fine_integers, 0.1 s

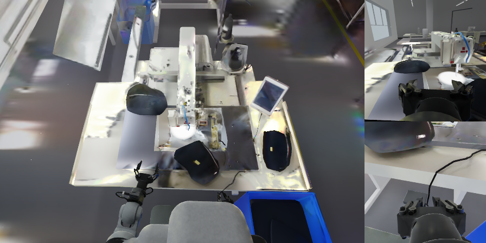R 313 -212 -83, 74 20 -65, 26 -96 0, 27. L 414 205 210, 95 -15 -27, -16 -99 0, 89. Camera 48 6 1350, 48 2 -88, 2 -100 -1
31348,-21152,-8331,-27324,-3663,-12640,2747,41396,20511,21011,24209,-1875,18354,8940

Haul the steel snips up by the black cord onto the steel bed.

31981,-21100,-8539,-27271,-3722,-12753,0,41396,20511,21011,24209,-1875,18354,8940
